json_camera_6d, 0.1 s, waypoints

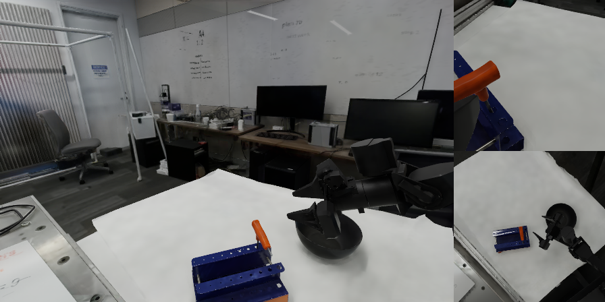R 160 125 520, -83 26 49, 38 -36 85, 86. Camera 475, -3 -95 -32
{"arm": {"position": [0.160, 0.125, 0.520], "rotation": [-0.398, -0.895, -0.201, 0.383, -0.361, 0.850], "gripper": 0.086}}

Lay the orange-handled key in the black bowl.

{"arm": {"position": [0.136, 0.171, 0.510], "rotation": [-0.331, -0.879, -0.344, 0.246, -0.433, 0.867], "gripper": 0.086}}
